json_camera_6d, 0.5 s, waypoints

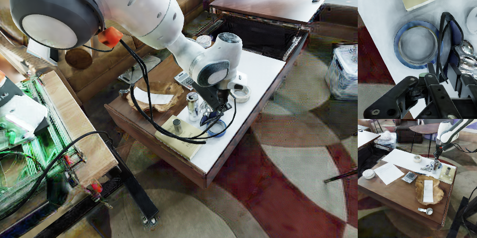R 170 -38 814, 6 60 80, -48 -69 55, 25. Camera 746, -12 -61 -79
{"arm": {"position": [0.170, -0.038, 0.814], "rotation": [-0.877, 0.413, -0.247, -0.478, -0.689, 0.545], "gripper": 0.025}}

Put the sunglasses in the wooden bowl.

{"arm": {"position": [0.169, -0.042, 0.825], "rotation": [-0.868, 0.423, -0.261, -0.494, -0.681, 0.540], "gripper": 0.025}}
